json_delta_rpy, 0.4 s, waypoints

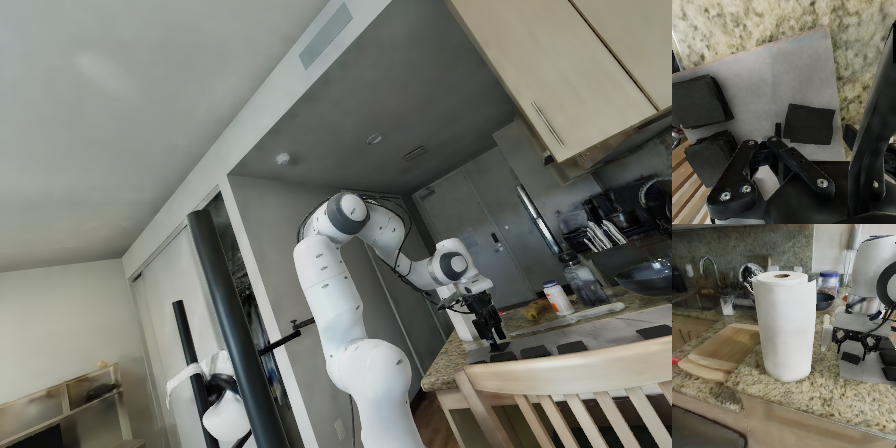R 475 117 13, -1 0 -100, 93 38 -1, 75. Camera -203 -599 346, 41 89 22, 87 -31 -38

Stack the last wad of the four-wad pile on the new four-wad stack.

{"arm": {"position": {"x": -2.9, "y": 0.8, "z": -2.7}, "rotation": {"roll": 0.4, "pitch": -0.3, "yaw": 0.0}, "grip": 0.83}}
